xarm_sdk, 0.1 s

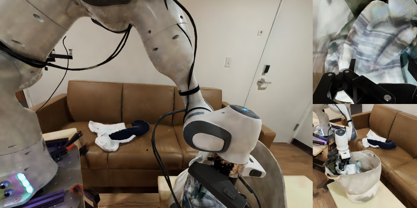R 493 -350 270, -1 0 -100, -9 100 0, 88. Camera 156 -459 722, 53 77 -36, 83 -55 7
arm.set_servo_cartesian([493.4, -350.1, 269.9, -179.9, -0.5, -174.6])
arm.set_gripper_position(848)

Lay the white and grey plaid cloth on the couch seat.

arm.set_servo_cartesian([495.6, -351.6, 253.9, -179.8, -0.3, -174.4])
